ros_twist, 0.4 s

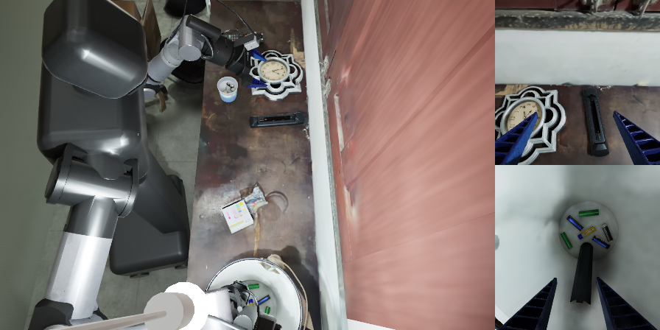R 221 -485 202, 18 8 -98, -52 -84 -16, 56. L 445 208 227, 82 -15 -55, -18 -98 0, 103. Camera 251 -472 1117, 7 37 -93, 98 -19 0

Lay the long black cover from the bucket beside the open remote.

right_twist: {linear: {x: -0.022, y: 0.010, z: -0.047}, angular: {x: 0.01, y: 0.37, z: 0.01}}
right_gripper: {position: 0.055}
left_twist: {linear: {x: 0.000, y: 0.000, z: 0.000}, angular: {x: 0.00, y: 0.00, z: 0.00}}
left_gripper: {position: 0.103}
